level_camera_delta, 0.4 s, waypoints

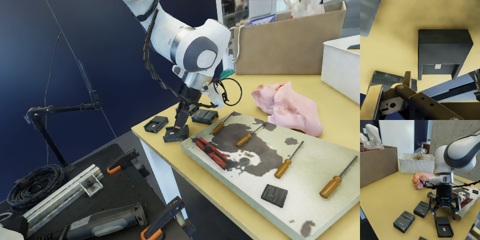R -89 328 540, -54 84 5, -9 0 -100, 87. Camera 377, -11 49 86, 97 22 0

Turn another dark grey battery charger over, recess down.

R501529501500500500501
